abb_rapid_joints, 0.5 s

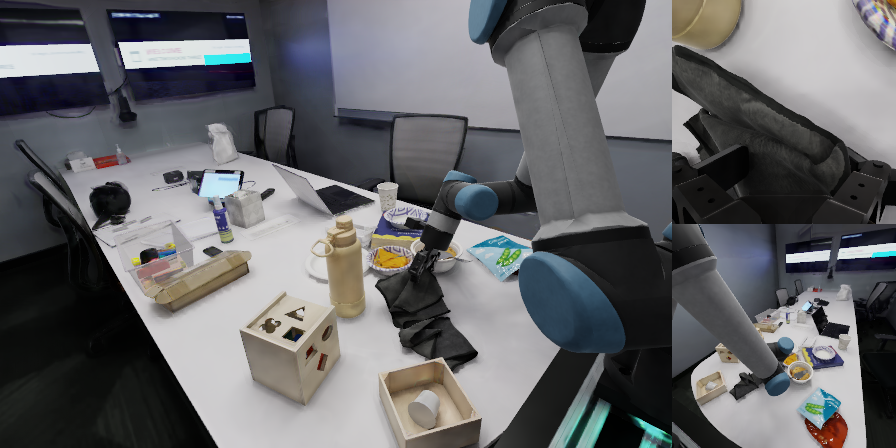R joints -218 -54 124 -147 -65 -55, 486 -80 53, 11 46 -88, 25 -87 -42, 58. Camera 28 535 589, 71 -56 -42, -65 -76 -9
MoveAbsJ [-218.5,-54.0,124.0,-147.2,-64.7,-54.5], vmax, fine, tool0;
g_MoveTo 57.8;

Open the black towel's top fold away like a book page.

MoveAbsJ [-221.3,-57.2,123.1,-142.0,-65.6,-57.1], vmax, fine, tool0;
g_MoveTo 57.4;
